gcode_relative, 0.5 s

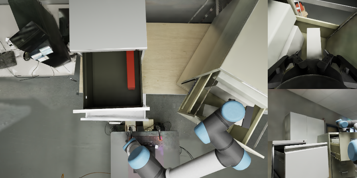R 394 -382 635, -13 -42 -90, -96 28 1, 85. Camera 473 91 1502, 6 0 -100, -1 -100 0

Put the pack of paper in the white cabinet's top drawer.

G91 G1 X-0.9 Y-0.3 Z-26.4 A0.3 B-0.1 C0.2 S45.0
